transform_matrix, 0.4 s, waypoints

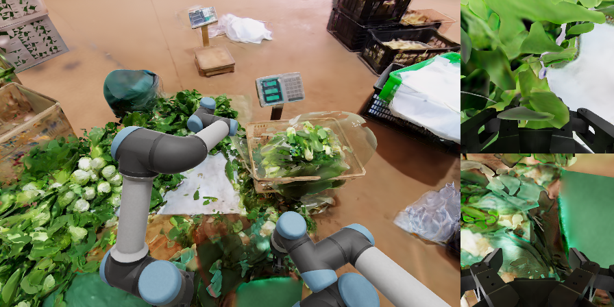R 126 -80 124, 0 0 -100, -99 12 0, 85. L 706 291 73, -10 22 -97, -76 -64 -7, 33. Camera -110 67 987, 64 4 -77, 6 -100 -1
right matrix: -0.118 -0.993 0.000 0.126 -0.993 0.118 0.004 -0.080 -0.004 0.001 -1.000 0.124; gripper: 0.085
left matrix: 0.637 -0.764 -0.097 0.706 -0.736 -0.641 0.217 0.291 -0.228 -0.067 -0.971 0.073; gripper: 0.033

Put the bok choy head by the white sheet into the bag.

right matrix: -0.118 -0.993 0.000 0.126 -0.993 0.118 0.005 -0.080 -0.005 0.001 -1.000 0.124
left matrix: 0.637 -0.766 -0.092 0.708 -0.738 -0.639 0.216 0.289 -0.225 -0.070 -0.972 0.115; gripper: 0.000
